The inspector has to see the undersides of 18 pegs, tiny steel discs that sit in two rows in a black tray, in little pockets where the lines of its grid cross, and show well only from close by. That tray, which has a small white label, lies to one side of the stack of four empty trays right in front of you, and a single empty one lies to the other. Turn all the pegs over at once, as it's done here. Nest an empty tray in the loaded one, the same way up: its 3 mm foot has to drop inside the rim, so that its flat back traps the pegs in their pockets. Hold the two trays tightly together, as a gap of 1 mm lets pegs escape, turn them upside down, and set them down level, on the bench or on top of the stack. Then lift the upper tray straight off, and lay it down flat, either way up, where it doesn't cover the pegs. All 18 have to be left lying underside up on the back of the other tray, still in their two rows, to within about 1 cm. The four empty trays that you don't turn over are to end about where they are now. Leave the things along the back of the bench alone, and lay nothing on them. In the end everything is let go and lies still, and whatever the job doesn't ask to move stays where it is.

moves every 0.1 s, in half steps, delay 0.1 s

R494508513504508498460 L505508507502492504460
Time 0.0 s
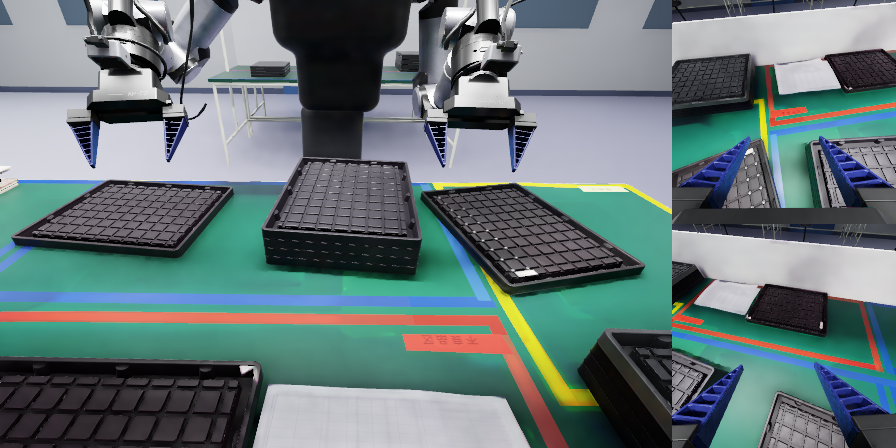C533 R421546367521558422403500474104e394518483 L555547367488558419401502515103e569542473

R487514526507514495460 L510514517507486507460
R481522541511522491460 L515524526511478511460e512498519
R476528549513528488460 L522530532512472513460e519498522
R475530556515530488460 L521534538514472512460
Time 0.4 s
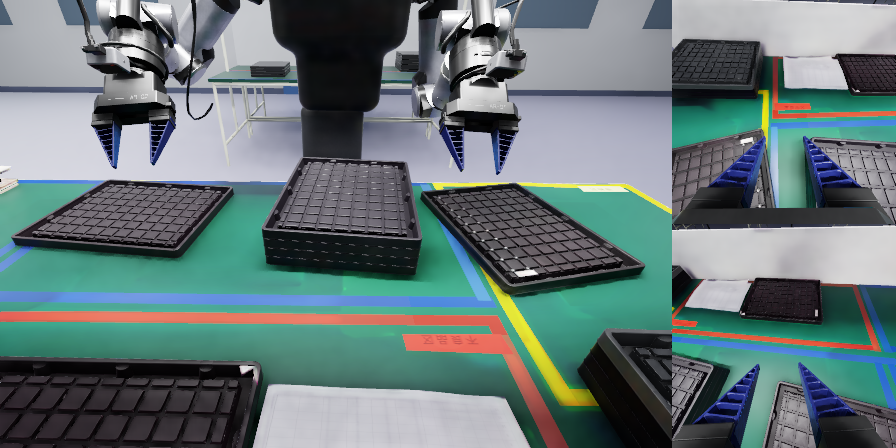C533 R418550373514562423401507487049e396520487 L558550370495562421400495502049e568542476

R473530558515530488475 L521534538514470514476
R473530558515530488491 L521532536512468515491e504500518
R473532558515532488500 L521534536514468514500e518498514
R473530556515532488500 L523534537514472512500
